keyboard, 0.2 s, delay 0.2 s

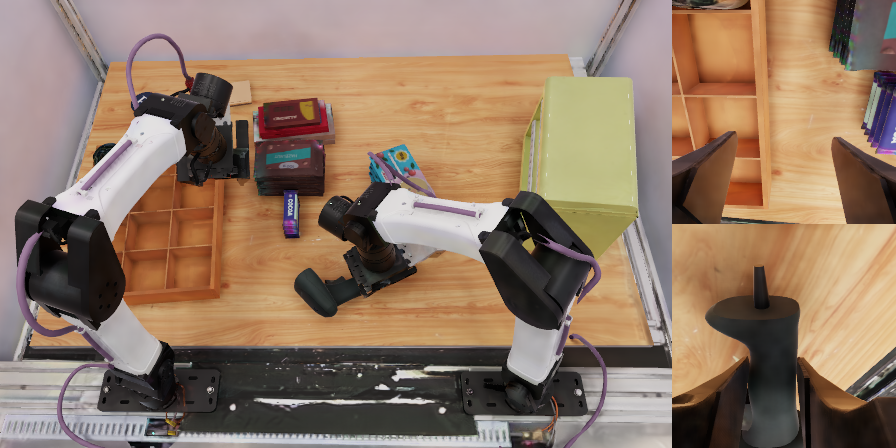R 24 896 371, 13 99 7, 41 1 -91, 35. L -233 793 536, -6 91 41, 100 3 6, 70. Camera 936, -3 88 48, 100 3 0

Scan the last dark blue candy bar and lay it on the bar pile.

R> f2 x35 L> x1
